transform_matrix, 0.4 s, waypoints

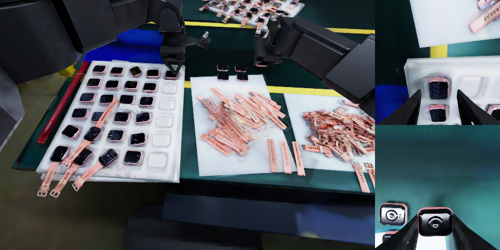R 744 -259 39, 35 -1 -94, -6 -100 -1, 43. L 671 61 82, 0 -3 -100, -100 7 0, 48. Base. Camera 219 26 464, 51 0 -86, 0 -100 0
right matrix: 0.935 -0.057 0.351 0.744 -0.057 -0.998 -0.012 -0.259 0.351 -0.009 -0.936 0.039; gripper: 0.043
left matrix: -0.067 -0.998 0.001 0.671 -0.997 0.067 -0.031 0.061 0.031 -0.003 -1.000 0.082; gripper: 0.048
base: 0.000 0.000 0.000

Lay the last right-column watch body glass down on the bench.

right matrix: 0.936 -0.062 0.348 0.743 -0.059 -0.998 -0.017 -0.261 0.348 -0.004 -0.937 0.036; gripper: 0.032
left matrix: -0.046 -0.999 0.001 0.675 -0.999 0.046 -0.017 0.069 0.017 -0.002 -1.000 0.080; gripper: 0.050
